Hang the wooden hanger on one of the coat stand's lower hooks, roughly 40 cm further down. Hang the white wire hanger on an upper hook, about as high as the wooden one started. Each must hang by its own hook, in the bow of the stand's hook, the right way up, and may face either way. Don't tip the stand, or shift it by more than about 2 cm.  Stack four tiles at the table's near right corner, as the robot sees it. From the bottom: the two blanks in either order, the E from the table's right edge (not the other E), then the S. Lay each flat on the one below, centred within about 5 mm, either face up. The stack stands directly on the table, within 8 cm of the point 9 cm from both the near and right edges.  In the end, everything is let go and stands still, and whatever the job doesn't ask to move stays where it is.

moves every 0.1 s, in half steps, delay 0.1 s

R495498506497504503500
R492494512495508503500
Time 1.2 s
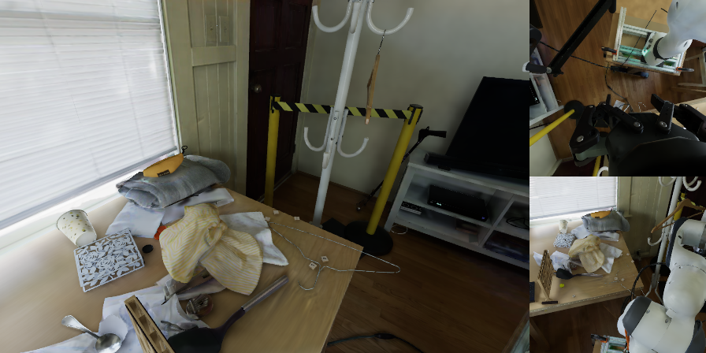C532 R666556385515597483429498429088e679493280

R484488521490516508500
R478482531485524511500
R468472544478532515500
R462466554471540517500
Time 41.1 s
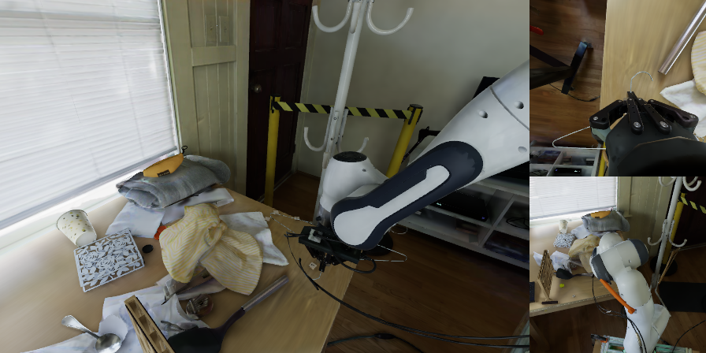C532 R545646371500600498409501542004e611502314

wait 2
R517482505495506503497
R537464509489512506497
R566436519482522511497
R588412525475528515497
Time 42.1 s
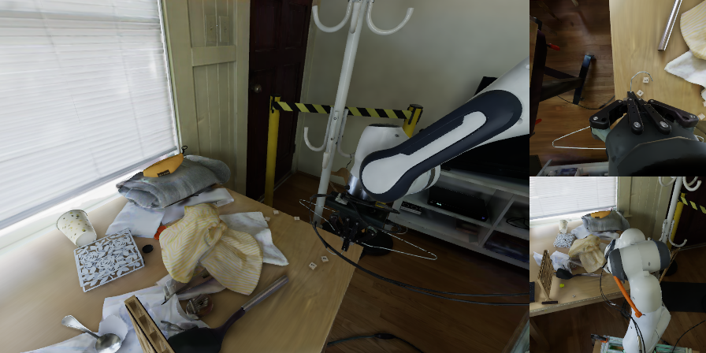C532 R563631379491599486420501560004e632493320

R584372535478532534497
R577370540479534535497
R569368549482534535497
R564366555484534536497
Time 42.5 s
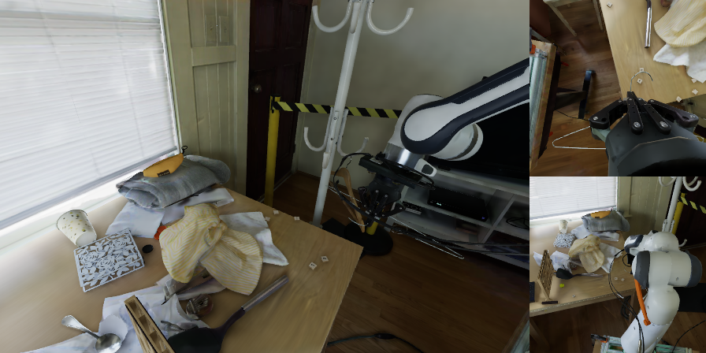C532 R576614385473594477432498573004e656488321

R556366564486534539497
R550366570489534539497
R541362577492536541497
R533358583492536544497
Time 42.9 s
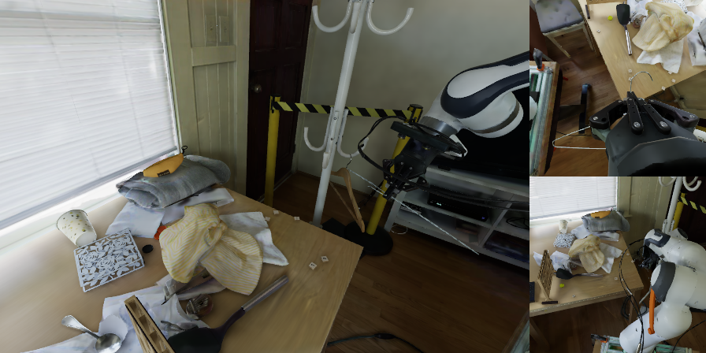C532 R587596394453585477446493584004e676489318

R525354589494536546497
R519354595494534546497
R514354601497534545497
R510356606500534545497
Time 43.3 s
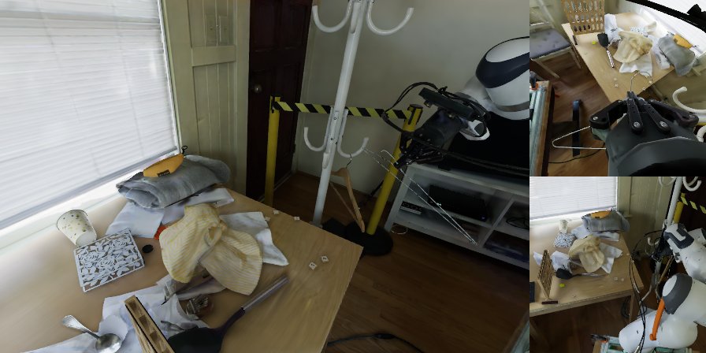C532 R592577405433572484463486592004e688492314

R509356607501534547497
R510358609504534547497
R510356611505534545497
R509356616507534546497
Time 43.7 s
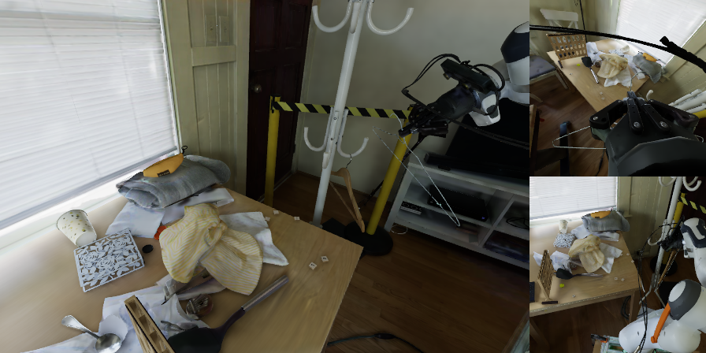C532 R594558417417555495482482597004e694495313

R506356619510536546497
R506358621510536546497
R509358621511536545497
R512358621511536545497
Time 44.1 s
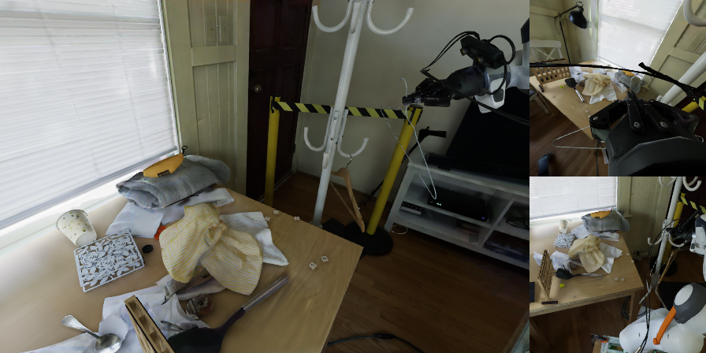C532 R596539431407534509502480598004e698497314

R511356623509536543497
R508356623509538543497
R483368624509534538497
R458378624510532533497
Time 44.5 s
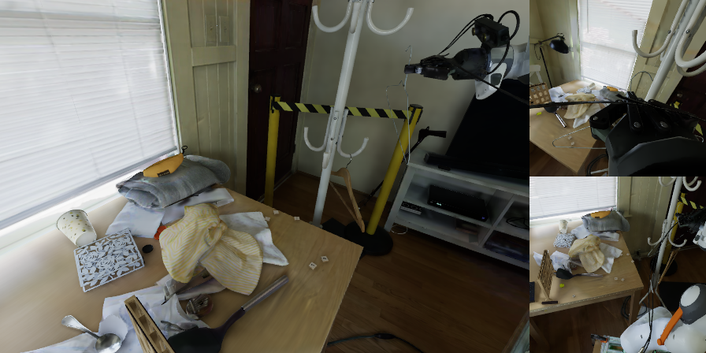C532 R597520445404513524522483596004e700499319

R449412602510524519497
R452442580509518508497
R464462561509514502497
R477468552508514500497
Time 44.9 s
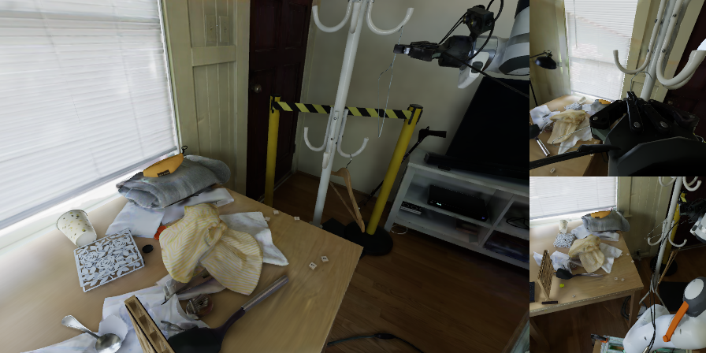C532 R590510455405501531530486594004e698499327

R484470548510514498497
R487472545510514498497
R485472540510512498497
R482472541510512498497
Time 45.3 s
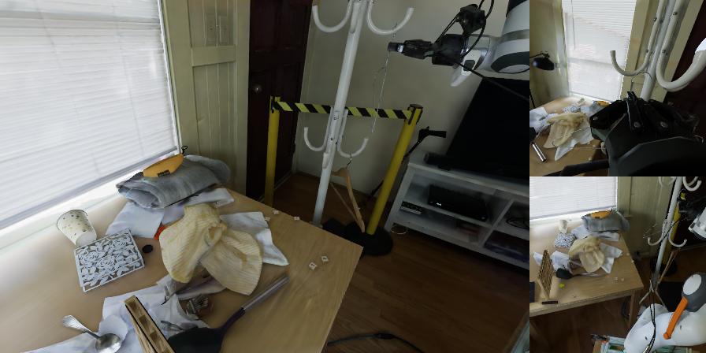C532 R587509457405500531531486594004e695499330

R486472539510512498497
R492472536508512497497
R497474533508512497497
R499474531508512497497
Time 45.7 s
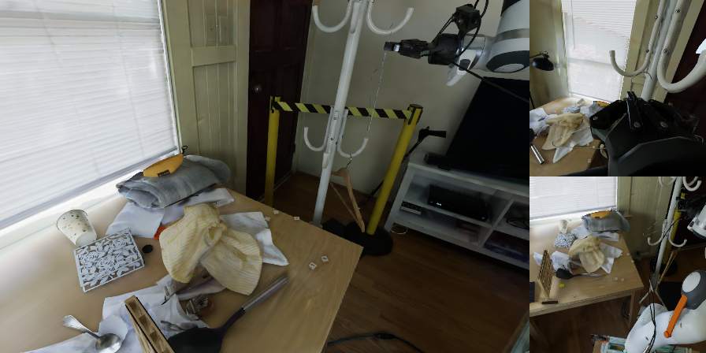C532 R585509459405500531531486594004e694499331

R500474530508512497497
R499474528508512497497
R497478524508510497497
R497486516505508497497
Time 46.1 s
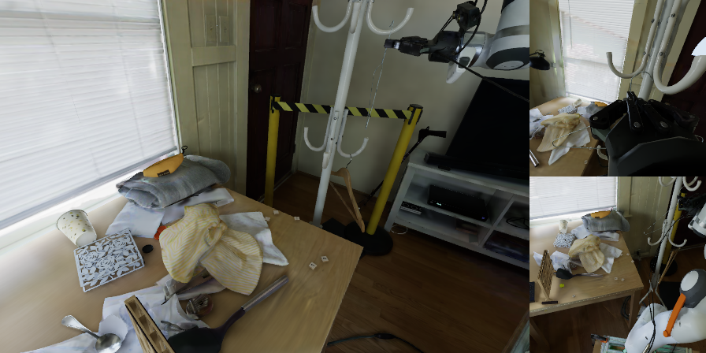C532 R586507461406500534534484593004e692498331

R498496509
R500500503
hold
R504500498
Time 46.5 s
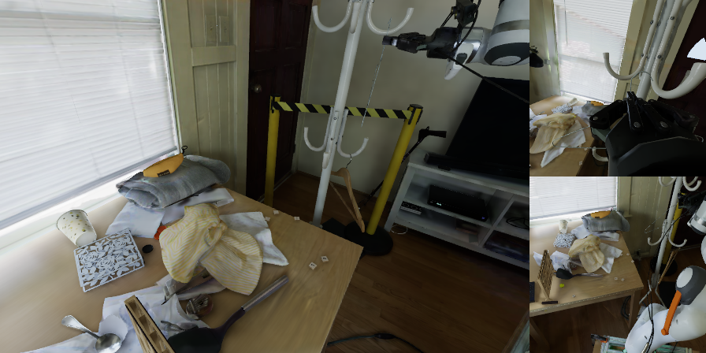C532 R585506463407501537536482591004e689496331

R505500497
R505500497
R503498497
R501498496
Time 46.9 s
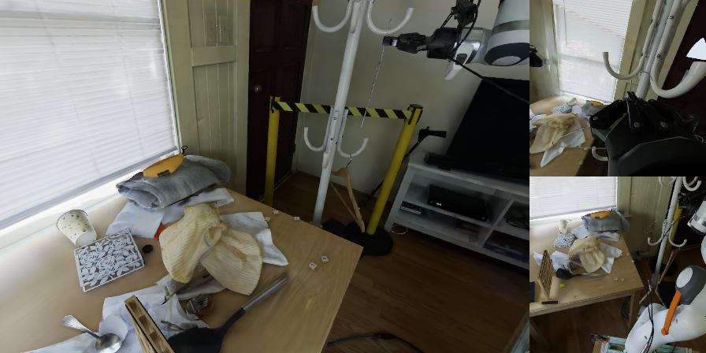C532 R585506463407501537536482591004e689496331

R501498496
R501500496
R500500494
R498502496
R497502495
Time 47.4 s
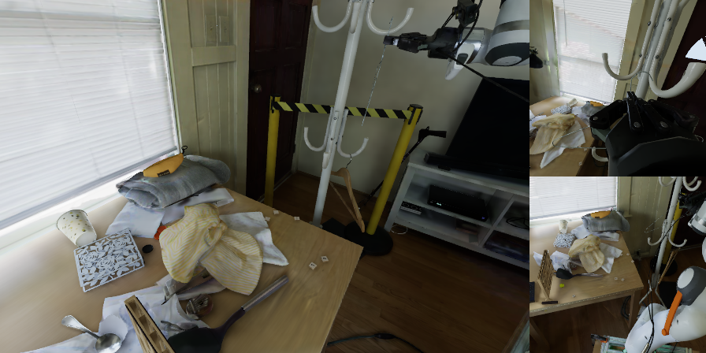C532 R586506463407500537537482591004e690497331

R497504495
R496502496
R497502497
hold
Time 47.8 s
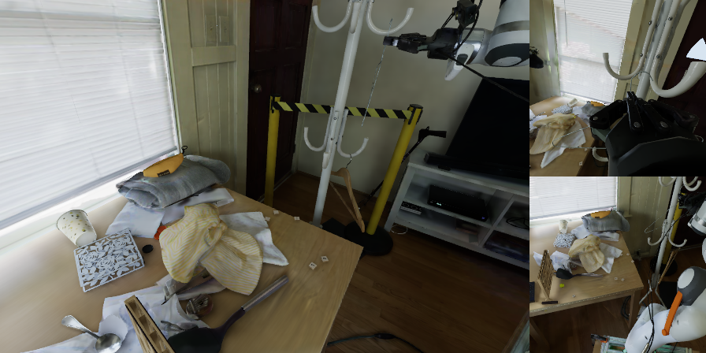C532 R585506463407500537536482591004e690497331

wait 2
R500500518503500500497
R501502538507500498497
R504502552507500498497
R507498561
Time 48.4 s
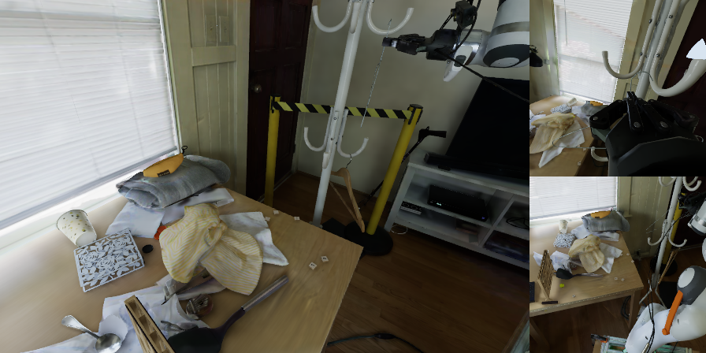C532 R585507465407500537536481591004e690497333

R510498558
R510500549
R507498534
R506502524
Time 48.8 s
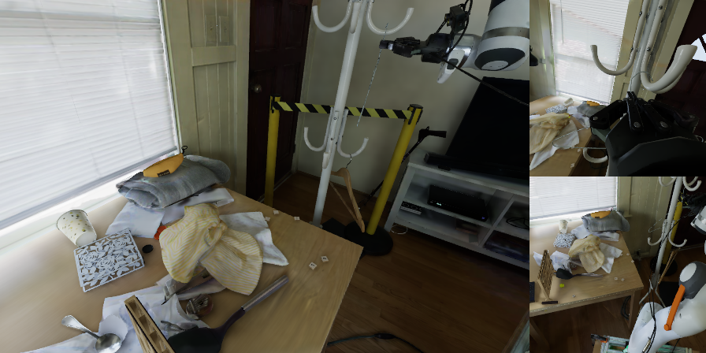C532 R587509472407499538537481591004e688499338

R505504518
R505506515
R505502512
R503502511
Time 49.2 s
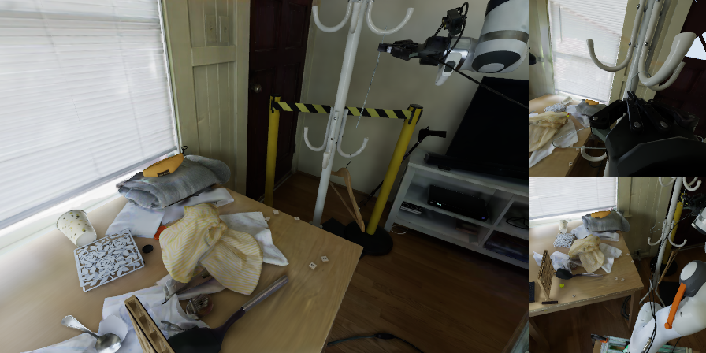C532 R587512474408500538538481591004e688500340

R503504508
R502506507
R502506507
R500506506
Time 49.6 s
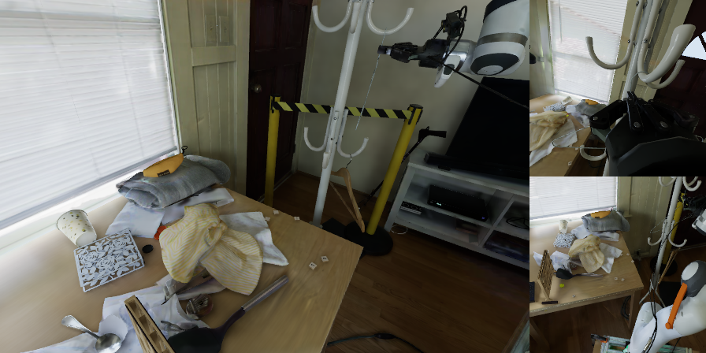C532 R588513475408499538538480591004e688500341

R499504504
R499504504
R500504506
R500504506
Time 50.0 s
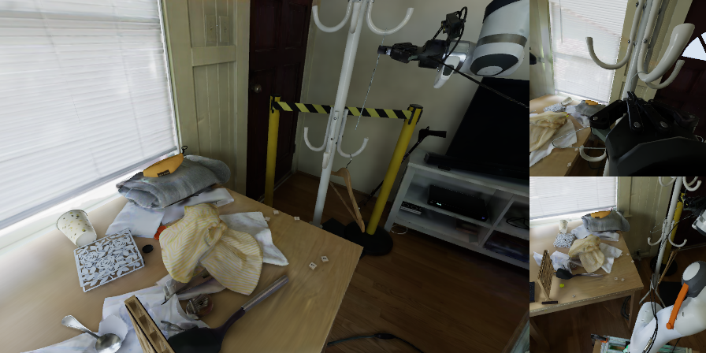C532 R588513475407499538537480591004e689501341

R500504503
hold
hold
hold
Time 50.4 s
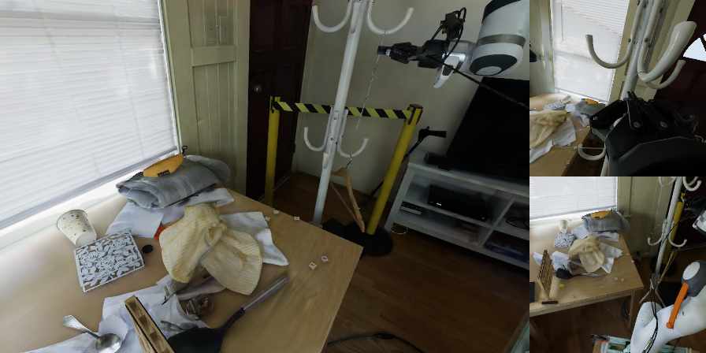C532 R588513475407500537536478591004e689501342

hold
hold
hold
R499502499497500500538
R499502499497500500538
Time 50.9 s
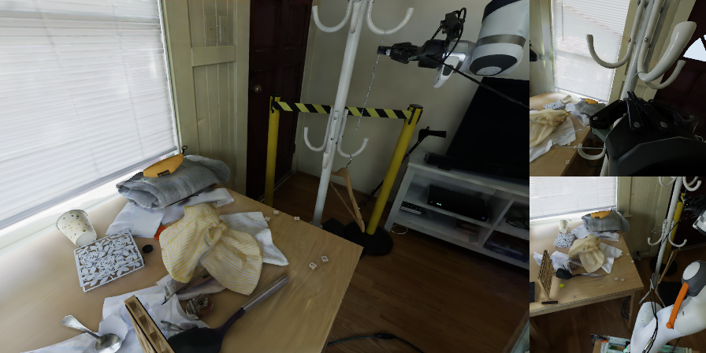C532 R588513475407500537536478591005e689501342

R500500500497500500536
R500496500499500501525
R501494501500500500516
R501494501500500500506
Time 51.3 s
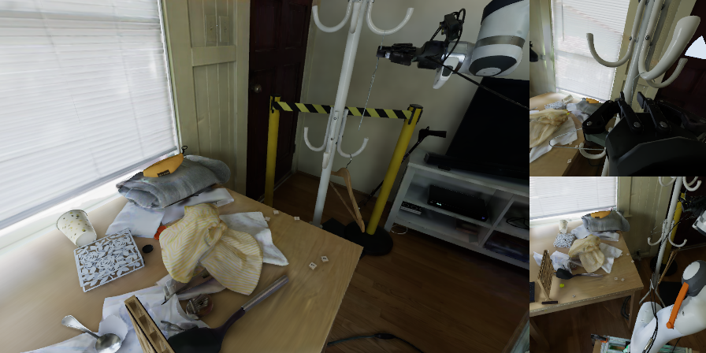C532 R588514475407500536536479591038e689501342

R503494503
R503494503
R503494503
R501494501
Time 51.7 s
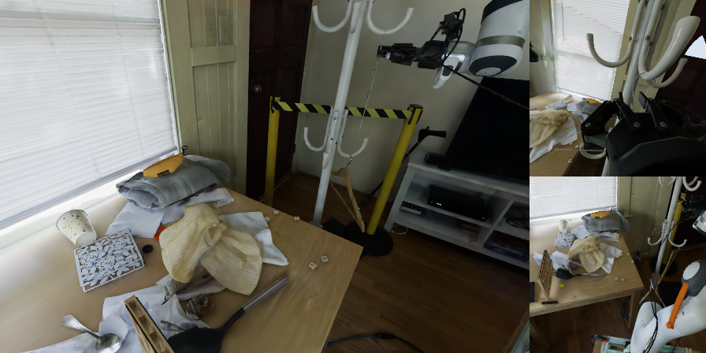C532 R588514475407500536536479591041e689501342

R501496501
hold
hold
R526500489
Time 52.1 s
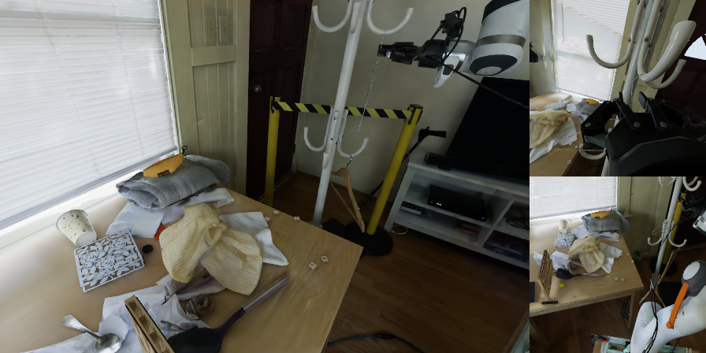C532 R588513475407500536536479591041e689501342

R554500476
R545512449504498490500
R524528425509496481500
R497542414511494475500
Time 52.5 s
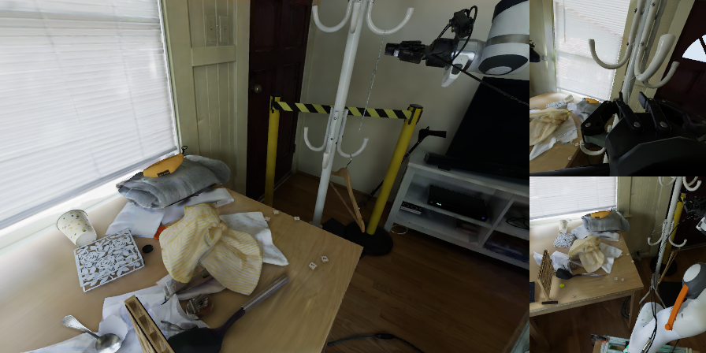C532 R594512473407500536535478591041e691500338

R464552414514492470500
R446560416517492467500
R439562421518492465500
R453552442515496471500
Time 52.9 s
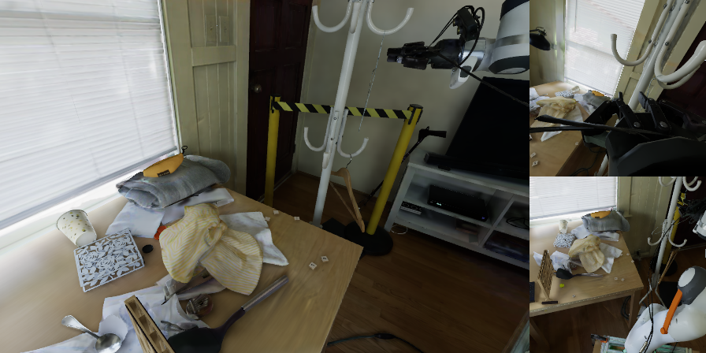C532 R589516461405510531527470591041e690497330

R457552446517498472500
R456550444518498471500
R451552437521496471500
R460542448518496474500
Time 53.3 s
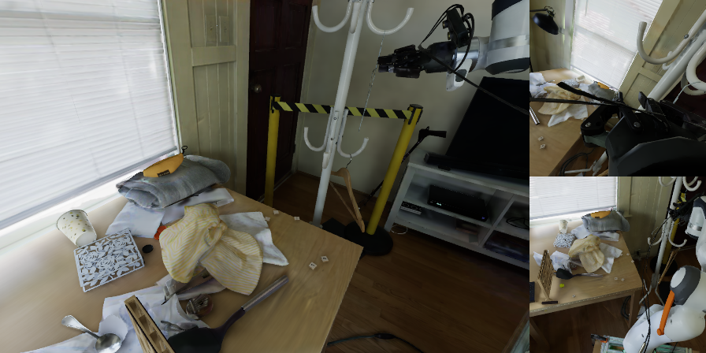C532 R581522452406521528518462590041e686494326

R462544447518496474500
R460544445520496472500
R454548437521496471500
R463540448519496476500
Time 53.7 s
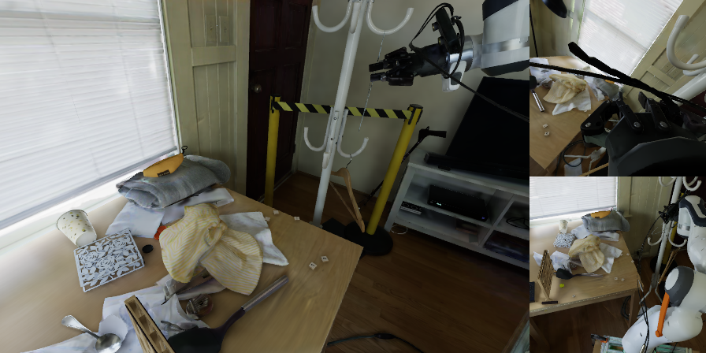C532 R573527443408531526509453588041e684492323

R462544447517496475500
R462546447518496474500
R456550441520494472500
R465542452516496477500
